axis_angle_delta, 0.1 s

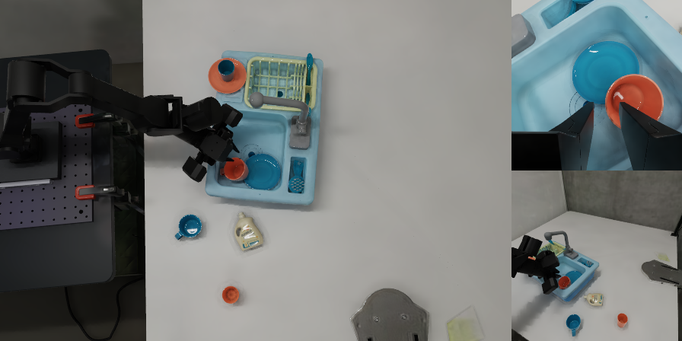R 481 -38 125, 61 -24 -76, -61 -75 -25, 20. Camera 519 -348 1207, 1 24 -97, 100 -8 -1

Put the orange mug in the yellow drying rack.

position: 0.2 0.0 -0.3; rotation: 0.07 0.98 -0.17 2.9; gripper: 2.0
